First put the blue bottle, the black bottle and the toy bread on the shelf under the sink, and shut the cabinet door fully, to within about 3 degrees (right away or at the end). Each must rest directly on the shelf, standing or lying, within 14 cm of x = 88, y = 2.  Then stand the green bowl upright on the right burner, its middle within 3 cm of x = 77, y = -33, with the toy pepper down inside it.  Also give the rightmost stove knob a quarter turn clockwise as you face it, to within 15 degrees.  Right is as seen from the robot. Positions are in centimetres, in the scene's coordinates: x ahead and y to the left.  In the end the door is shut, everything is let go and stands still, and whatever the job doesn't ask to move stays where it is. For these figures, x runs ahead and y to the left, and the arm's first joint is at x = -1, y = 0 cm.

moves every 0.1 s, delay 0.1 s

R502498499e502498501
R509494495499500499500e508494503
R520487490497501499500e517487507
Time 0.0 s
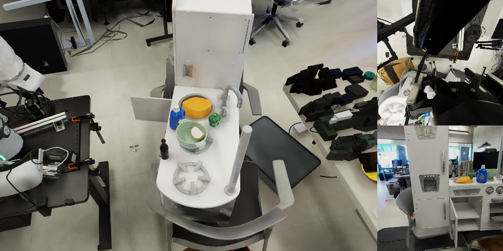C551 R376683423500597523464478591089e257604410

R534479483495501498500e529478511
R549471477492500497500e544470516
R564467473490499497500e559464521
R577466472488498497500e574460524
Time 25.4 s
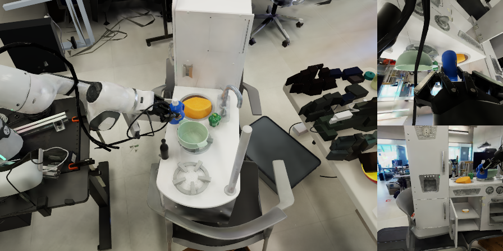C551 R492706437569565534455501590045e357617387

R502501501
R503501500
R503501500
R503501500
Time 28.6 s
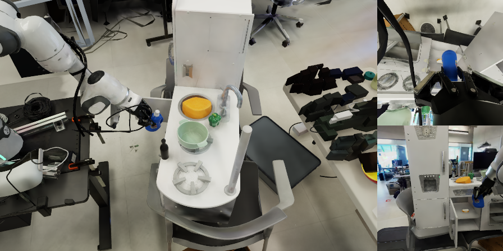C551 R465748458553585509485499599045e364615440

R508541513499504500490
R509545514499505500490
R508537512499503500490
R517536514499503497490
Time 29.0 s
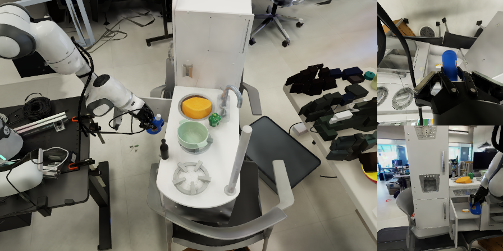C551 R465759462551586506490499599045e368623446

R525535515499503494490
R532537517499503491490
R527530515499502492490
R533526515499501490490
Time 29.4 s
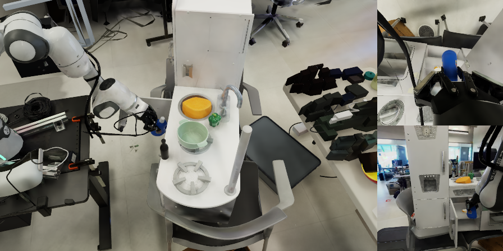C551 R470768466554584504494499600045e372632453

R540520514499501487490
R548516514499500485490
R540514512499500487490
R541515513499499487490
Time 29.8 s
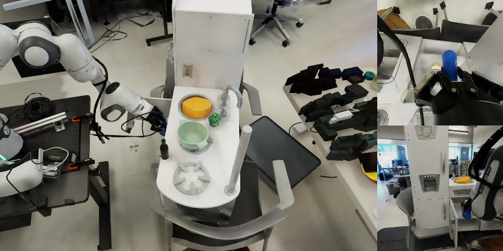C551 R480773470562579503495499600045e374644459

R541514512500499487490
R539512511500499487490
R536512509500499489490
R532512507499499491490
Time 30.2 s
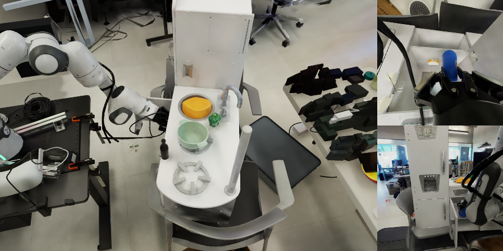C551 R490775473569572504495499600045e376655461

R528511506499499492490
R521509505499499494490
R517509505499499495490
R514509504499499496490
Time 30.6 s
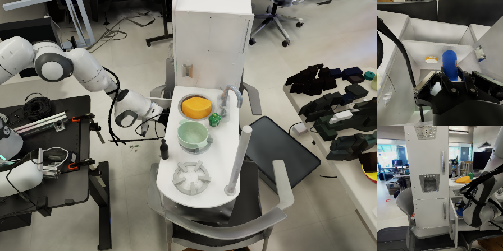C551 R497777474573568504495499600045e377664462

R512508503499499497490
R512508502499499497490
R511509501
R511509501
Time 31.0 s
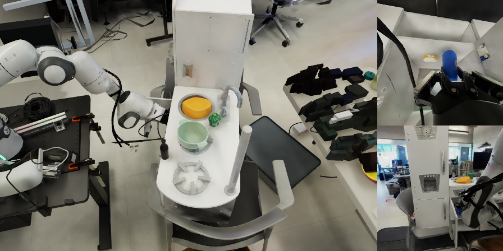C551 R500778475575566505495499600045e377668462

R509509500
R506508500
R504507499
R502507498
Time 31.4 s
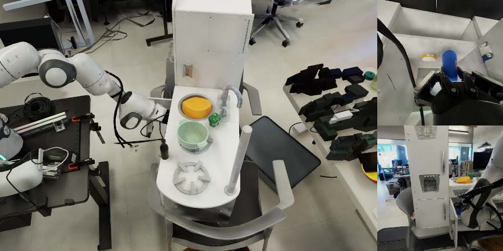C551 R502779475576565505494499600045e377671461

R501506498
R501506497
R501505498
R500504499
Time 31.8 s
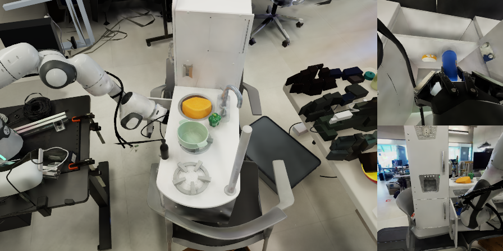C551 R503780475576565504494500600045e377672461

R500502500
hold
hold
hold
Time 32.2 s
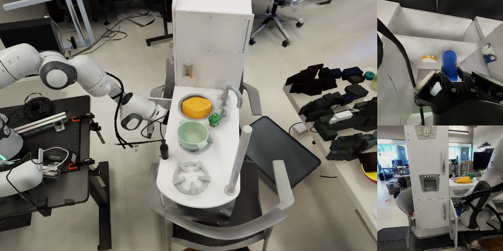C551 R503781475576565504494500600045e377673461

hold
R499499500500500499521
R499499500500500499521
R499499500500500499521
R499499500499500499515
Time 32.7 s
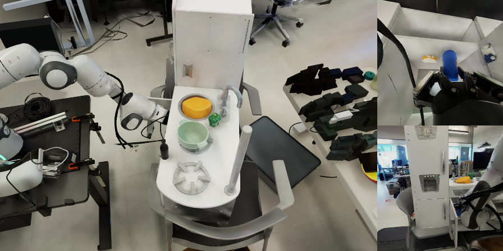C551 R503781475576565504495500600055e377673461

R484499500499500501506
R469499500499500503500
R466499499500500504500
R456495495500500506500
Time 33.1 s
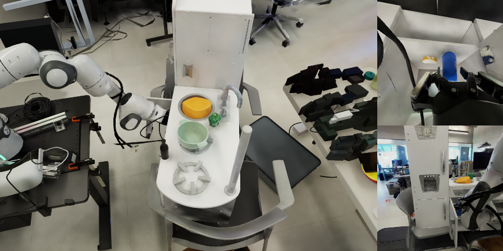C551 R501782475576565504494501600066e377672462

R450489492500501507500
R444485490500501508500
R441472478500502510500
R439460466501503512500
